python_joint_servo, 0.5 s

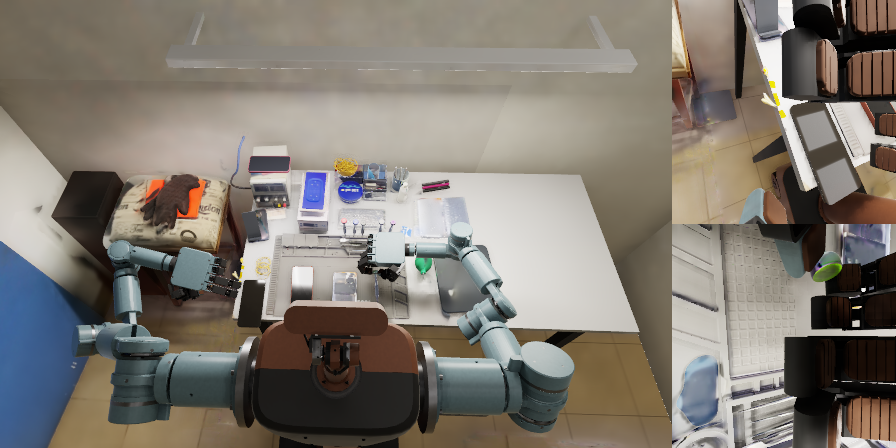R joints 150 -91 43 23 128 -67 74, 428 -108 48, -8 -2 -100, -47 -88 5, 8, tips -69 -81 98, -73 -108 109, -43 -100 95, -14 -81 61, 5 -92 53. L joints -109 -46 -94 65 -120 -119 -67, 324 378 130, 27 5 -96, 17 -99 0, 88, tips -76 64 114, -93 162 114, -70 177 111, -12 82 61, 8 92 53. Camera -177 -11 1271, 54 2 -84, 3 -100 -1
right.servo_j([2.612, -1.594, 0.758, 0.402, 2.235, -1.170, 1.292])
right.gripper.move(0.008)
right.move_thumb(-0.069, -0.081, 0.098)
right.move_index(-0.073, -0.108, 0.109)
right.move_middle(-0.043, -0.100, 0.095)
right.move_ring(-0.014, -0.081, 0.061)
right.move_little(0.005, -0.092, 0.053)
left.servo_j([-1.909, -0.806, -1.640, 1.136, -2.090, -2.078, -1.167])
left.gripper.move(0.088)
left.move_thumb(-0.076, 0.064, 0.114)
left.move_index(-0.093, 0.162, 0.114)
left.move_middle(-0.070, 0.177, 0.111)
left.move_ring(-0.012, 0.082, 0.061)
left.move_little(0.008, 0.092, 0.053)

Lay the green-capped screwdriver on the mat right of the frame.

right.servo_j([2.622, -1.596, 0.776, 0.345, 2.192, -1.245, 1.342])
right.gripper.move(0.006)
right.move_thumb(-0.069, -0.081, 0.099)
right.move_index(-0.072, -0.107, 0.109)
right.move_middle(-0.043, -0.099, 0.094)
right.move_ring(-0.014, -0.082, 0.062)
left.gripper.move(0.091)
left.move_thumb(-0.075, 0.064, 0.114)
left.move_middle(-0.070, 0.176, 0.111)
